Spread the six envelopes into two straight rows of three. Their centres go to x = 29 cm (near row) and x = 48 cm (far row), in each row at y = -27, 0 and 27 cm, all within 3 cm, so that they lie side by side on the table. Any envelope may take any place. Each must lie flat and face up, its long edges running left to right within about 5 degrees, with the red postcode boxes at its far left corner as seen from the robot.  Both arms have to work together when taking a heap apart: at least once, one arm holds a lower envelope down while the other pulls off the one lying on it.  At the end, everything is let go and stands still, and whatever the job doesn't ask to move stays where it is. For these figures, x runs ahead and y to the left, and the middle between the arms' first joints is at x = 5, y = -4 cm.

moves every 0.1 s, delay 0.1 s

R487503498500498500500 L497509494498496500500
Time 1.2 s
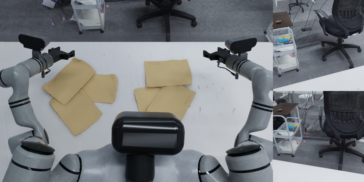C564 R581689391477558578596501527064e588669284 L421691392521561577596501473065e418670286

R473507495500495500500 L494518489496493501500
R464509493500493500500 L494525485495492501500
R465509493500493500500 L493526484495491501500
R464509493500493500500 L493526484495490500500
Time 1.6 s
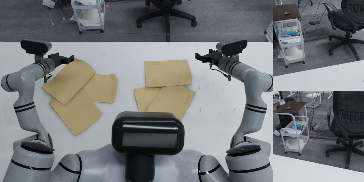C564 R571691389472558576594501534064e586671283 L419697387513565575598501483065e420673283

R478506495500496500500 L496516490497494500500
R477506495500496500500 L496516490497495500500e499503490
R472508493500495499500 L494520488496492500500e499504488
R463509491499493500500 L490525484494491501500
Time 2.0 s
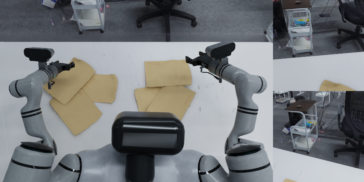C564 R560694387467559574592501540064e582673282 L417705383505569573600500493065e424675279

R478505495500496500500e502501497 L495515490497495501500
R477505494500496500500e504500496 L496515490497495500500
R474507493500495499500 L494520487496492500500e498502489
R466509491500493500500 L493525484494490500500e495501488
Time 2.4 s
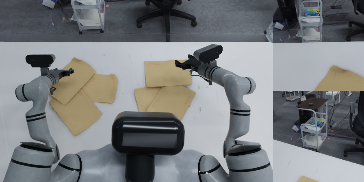C564 R547698384461560570588501547064e581674280 L414714377497573568600499505065e425677276

R478505494500495500500 L492515490497495501500
R477505493500496500500e503500497 L492515490497495500500
R471506491500494500500e503500497 L492520487496492499500
R467508489500493499500 L493526484494490499500e496500492
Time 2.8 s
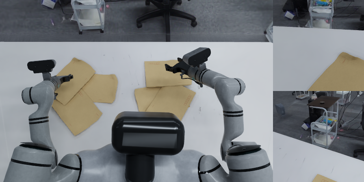C564 R536700381456560567584501555064e579675280 L411721373490577563599500515065e424677272

R480505495500496500500 L497516490497494499500e487497493
R476505493500495500500e503499499 L495504496
R472507491501495500500e505499500 L496499499
R467509488500493500500 Le486495498
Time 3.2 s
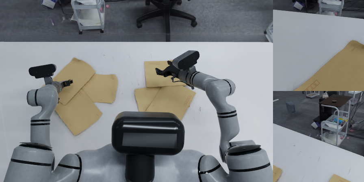C564 R525703378451560563580501561064e578675280 L410725370488579560598500521065e422677270

R482505494500496500500 Le483493498
R479505493500496500500 L497500500
R471508490500494500500e501498503
R464510486500492500500e502497505
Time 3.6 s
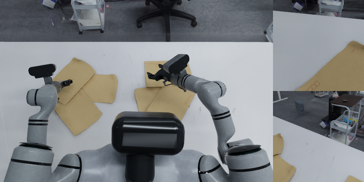C564 R517705375447560560576501565064e578676280 L409725370488578561598500520065e419676270

R481505493501496499500 Le485493499
R481505493500496499500 Le484492499
R472507489500494500500e500497507 L497500499
R464509485500492500500e500497508
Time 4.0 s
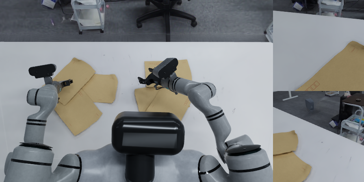C564 R506708371443560556571501571064e577675281 L409725370487578561598500520065e416674270

R481505493500496499500
R481505493500496500500
R473508488500494500500 Le490495501
R465510483500492500500e497496510 Le490495501
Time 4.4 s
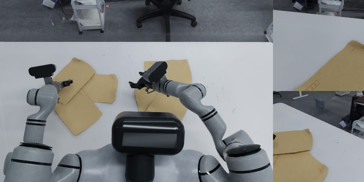C564 R494712366439561551564501577064e576674284 L410726370488579561598499521065e415674270

R478505490500495500500e504493512
R482505492501495499500
R476508489501494499500
R466510483500492500500
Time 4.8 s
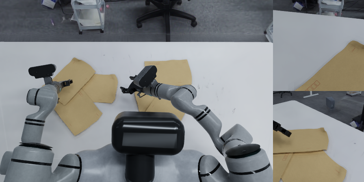C564 R486714362436561546559500581064e575673287 L409725370488579561598500520065e413673270

R478505490500496500500e498494512
R478505489500496500500e500493514 Le492495501
R476507488501493499500 Le492495501
R469509483500492500500
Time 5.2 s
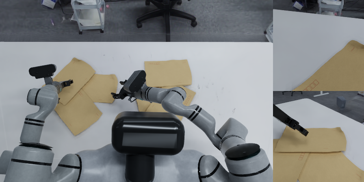C564 R474718357432561540551500586064e572672291 L410725370488579561598500520065e412672270

R479505489500495500500
R479505488500495500500e494494512
R474508485500493500500e491492515
R471509483501492500500
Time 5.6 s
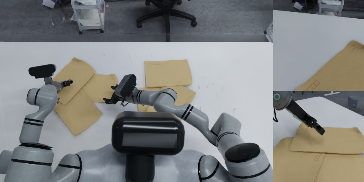C564 R464721351429561534543500590064e568670295 L410725370488579561598500521065e411672270

R480505489500495500500
R483504489500496500500e492493511 Le493495501
R484505491500496500500e493491513 Le493495501
R486505492501496499500
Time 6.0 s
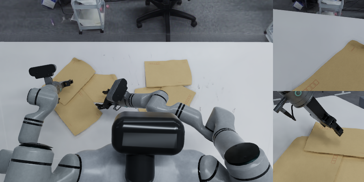C564 R457723347427561530538501592064e564669298 L410726370488579561598499521065e410671270

R489503494500497500500
R489503492e495493509
R492503495500498500500e496491510
R494501497502497499500
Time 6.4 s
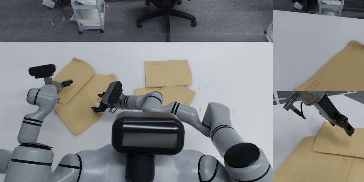C564 R452725344426561527535501594064e562666301 L410725370488579561598500520065e410671270

R495502498
R494503495500498500500 Le494496502
R493503495e496492509 Le493495502
R496501497e498491510
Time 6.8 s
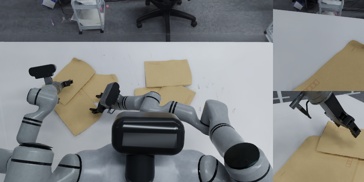C564 R450726342425561525533501595064e560665303 L409725370488579561598500521065e409670270

hold
hold
hold
hold
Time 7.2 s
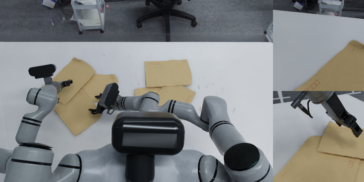C564 R450726343425562525532500595064e560663305 L409725370488579561598500521065e408670270

R499506499 L501506500
R499512500 L501512500
R500511499 L500512499
R499508499 L499510499
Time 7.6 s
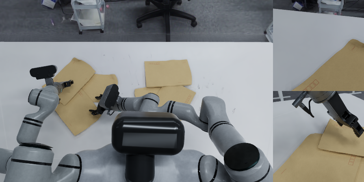C564 R450729343425561525532500595064e559663305 L410728371488578561598499520065e409670269

R500509499e497494505 L499509499
R501510500e496493506 L499510498
R500504503 L500507499
R500503502 L500505499e496497501
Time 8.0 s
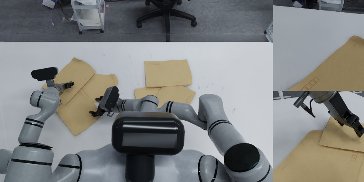C564 R449732342425561525532500595064e558662306 L410731371488578561598499520065e409671269

R500504500 L500505499e495497501
R500505499 L498505499
R500505499 L498505499
R500505500 L499505499
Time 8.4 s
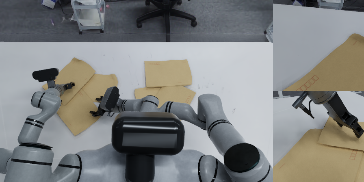C564 R450733343425561525532500595064e557662306 L410733371488578561598499520065e409670269

R500505500e496495505 L499506499
R500503500e497495504 L500504499
L499502499
R501500502
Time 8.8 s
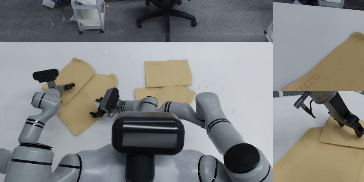C564 R449735342425561525532500595064e556661307 L410734370488578561598499521065e409670269

hold
hold
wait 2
R500503500 L500504499
R500506500 L500506499
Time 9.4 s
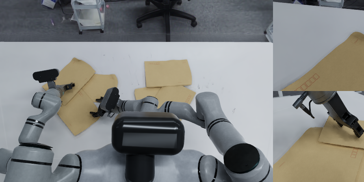C564 R450735343425561525532500595064e556660307 L410734371488578561598499520065e409671269

R500504499 L500505499
R501504498 L499504497
R502504498 L499504497
R502504498 L499504496
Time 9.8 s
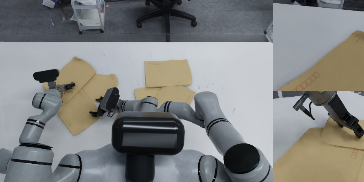C564 R449735343425561526532500595064e556660307 L410734371488578562598499520065e409671269

R502504499 L499504496
R502504499 L499504496
R502503499 L499504497
R502503498 L499504497
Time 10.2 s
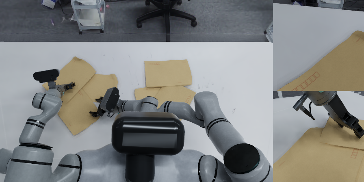C564 R449735343425561525532500595064e556660308 L410734371488578562598499520065e409671269

R502503498 L499504497
R502504499e499497502 L499503497
R502504499e499497503 L499503497
R502504499 L499503497
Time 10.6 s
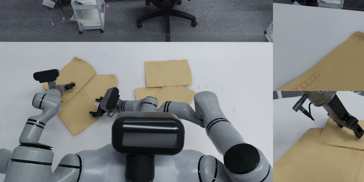C564 R449735343424560525532501595064e555660308 L410734371488578562598499520065e409671269

R503504499 L499503497
R503504499 L499503497
R503503499 L496502496
R503503499 L494502496
R503503499 L489502495
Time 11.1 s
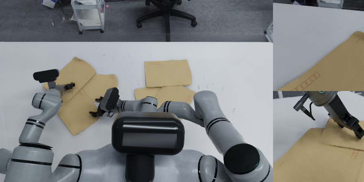C564 R449735343424560525532500595064e555660308 L410735371488578561598499520065e408670269

R502503499 L484502495
R502503499 L479502494
R502503499 L476502493499500501500
R502502499 L475503492
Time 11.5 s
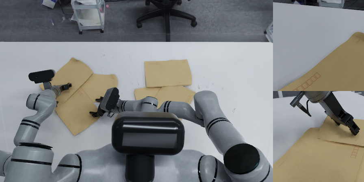C564 R449735343425561525532500595064e555660308 L404734370489578562598499519065e405668267

R502502499 L475503492
R501502499 L476502493
R501502499 L476502493
R501502499 L476502493
